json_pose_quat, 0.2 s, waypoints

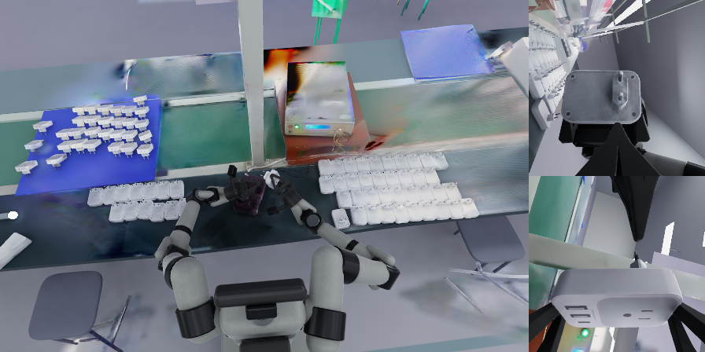R 514 -79 197, 83 55 6, -21 22 95, 82. L 504 -12 196, 13 -96 26, -20 23 95, 0. Camera -138 -11 1255, 54 -2 -84, -7 -100 -2
{"right": {"position": [0.514, -0.079, 0.197], "rotation": [0.434, 0.230, 0.648, 0.582], "gripper": 0.082}, "left": {"position": [0.504, -0.012, 0.196], "rotation": [0.785, 0.608, -0.009, 0.120], "gripper": 0.000}}

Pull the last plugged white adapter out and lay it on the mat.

{"right": {"position": [0.514, -0.079, 0.196], "gripper": 0.041}, "left": {"position": [0.505, -0.012, 0.198], "rotation": [0.784, 0.608, -0.012, 0.124]}}
